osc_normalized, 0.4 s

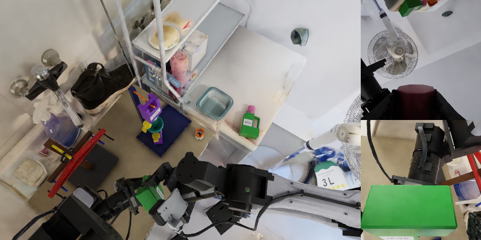R 148 52 357, 35 73 -59, 85 2 53, 93. L 209 44 240, -1 -96 -29, 84 -17 52, 32. Camera 71 30 987, 32 -23 -92, -58 -81 0

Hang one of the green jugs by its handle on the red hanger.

[0.000, 0.004, 0.001, -0.002, 0.003, 0.002, -1.00, 0.000, 0.000, 0.000, 0.000, 0.000, 0.000, 1.00]
